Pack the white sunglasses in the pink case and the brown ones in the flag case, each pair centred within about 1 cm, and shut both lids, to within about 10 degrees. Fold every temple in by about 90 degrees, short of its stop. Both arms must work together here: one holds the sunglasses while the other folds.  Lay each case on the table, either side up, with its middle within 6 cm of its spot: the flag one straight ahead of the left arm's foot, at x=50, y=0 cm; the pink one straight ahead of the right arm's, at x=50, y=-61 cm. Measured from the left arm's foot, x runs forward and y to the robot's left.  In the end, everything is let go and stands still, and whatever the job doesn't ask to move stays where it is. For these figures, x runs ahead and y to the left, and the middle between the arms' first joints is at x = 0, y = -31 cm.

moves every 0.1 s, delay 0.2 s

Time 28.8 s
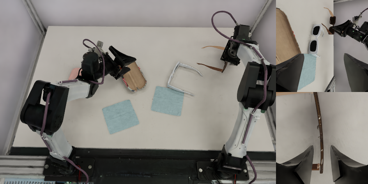C560 R608727425523583551590502457030 L490700402568524570536407496073

R500503499
R500503499
R500503499
R500503499
R500503499
R500503499
R500502499
R500502499
R500502499
R500502499
R499502499
R499502500
R500501500
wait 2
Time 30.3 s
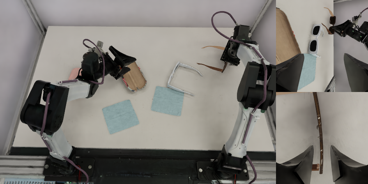C560 R608728424523583551590502457030 L490700402568524570536407496073

hold
hold
R499499501500500500492 L508497500505504504492
R499500501500500500492 L516492499510509507492
R499500501500500500484 L523488499515514510484
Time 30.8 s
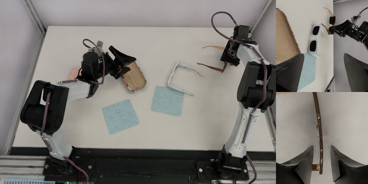C560 R608728424523583551590502457029 L490699402568523570536407496072

R500499501501500500485 L528484500518517512484
R500499501501500500487 L529488500518518514484
R500499501501500500491 L528495498517517515484
R500493501501500500494 L527498497516517516484
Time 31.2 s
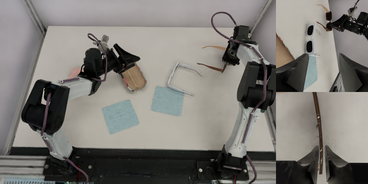C560 R608728424523583550590501457009 L496693402574517565540411478052

R500486501501500500495 L527499497516517516484
R495473499501496501500 L524500498515516515484
R489459497502491503500 L522500498514515514484
R486451496503488504496 L519504497511513513484
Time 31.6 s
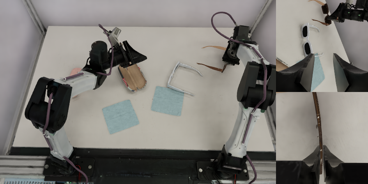C560 R608728424523583550590501457004 L503689402581515556544421458034

R479442494505484505496 L519504497511513513486
R472434492507481505496 L520503497511513513489
R473437494508483505496 L517504498509512512491
R467445490508482505496 L517504498510512512494
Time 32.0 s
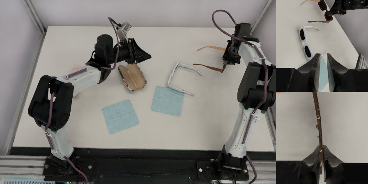C560 R605725422517586548592503461004 L509686402587515547544433441011

R460456488507481505496 L517505498510512513500
R456466485506481505496 L517507498509511512500
R450475480505481506496 L518508497509512512500
R449480477504481506496 L517511498509512512500
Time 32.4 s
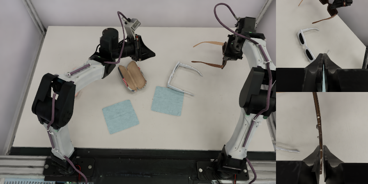C560 R598712419507584553596508474004 L515683402591518539542447426000

R451482478504482506496 L516513499509512512500
R450480480506481506496 L515516500509512512500
R450478481507481506496 L516519500509512512500
R451478481507482506496 L515521501509512512500
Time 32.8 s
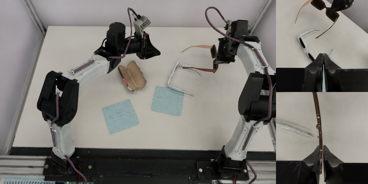C560 R587711412497585553598512486004 L520682402592520532538458418000

R451477483508482507496 L515523501510512512500
R450478483509481507496 L515524501510513512500
R451480483508482507496 L514523501510513512500
R453480484508482507496 L514522501509512511500
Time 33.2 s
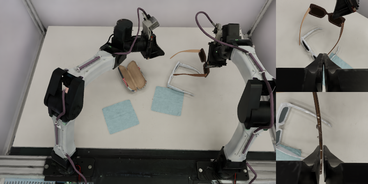C560 R573709405485585551599517501004 L525684404594525524531472409000

R457480486508484507496 L512522499508511511500
R463481488508485507496 L510521498506510510500
R468482489508487506496 L508519498505509509500
R472482492508489505496 L507518498503508508500
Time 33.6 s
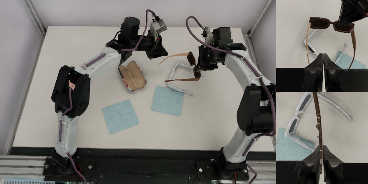C560 R561708399475583550597521514004 L529688406594530518524485404000

R477482495508490505496 L504516496501506506500
R483483498507492504496 L505516496502506506500
R488484500507494504496 L506516496502507506500
R491485500507495503496 L509516497503507507500
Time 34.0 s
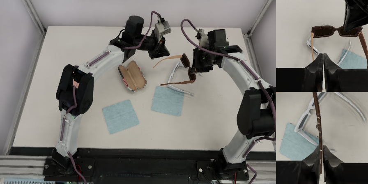C560 R555707396470582549595523520004 L531690407593534515519492402000

R491485500507495503496 L509516498503508507500
R491485500506494503496 L508518497503508507500
R491485500506495503496 L507518496502507507500
R493489501504496502496 L504516495500506506500
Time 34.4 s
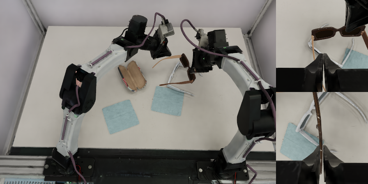C560 R555706396468581549595524521004 L533691408592536512514499401000

R496495501502498501496 L502514494499504505500
L501511494498503504500
R501502500 L500510495497502504500
R501502500 L500510495497502503500
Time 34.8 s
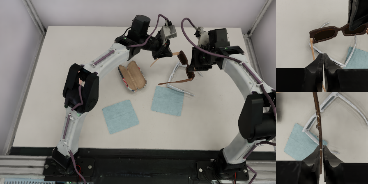C560 R552702396464578552593525526005 L534693408592538510510503401000

R501502500 L501509495497502503500
R501502500 L501510495497502502500
R501502500 L501508496497501502500
R501502500 L500505497
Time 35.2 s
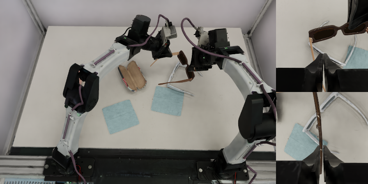C560 R552702396464578552593525527005 L534694407591540509509503400000

R501502500
R501502500 L500497500
R501502500 L500497501
R501502500 L500496501
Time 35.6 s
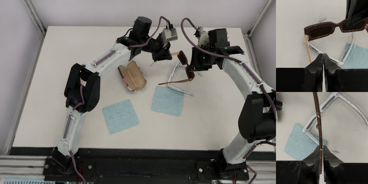C560 R552702396464578552593525527005 L534696406590542507508500400000

R501502500 L500497501
R501502500 L500497501
R501502500 L500497501
R501502500 L500497501
L500497501
L500497501
L500497501
L500497501
L500497501
L500497501
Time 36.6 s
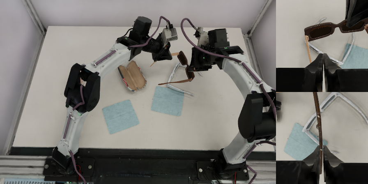C560 R552703396464578552593525526004 L534696406591542507508500400000

L500498501
L500498500
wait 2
L497497514
L494495529
L494496528
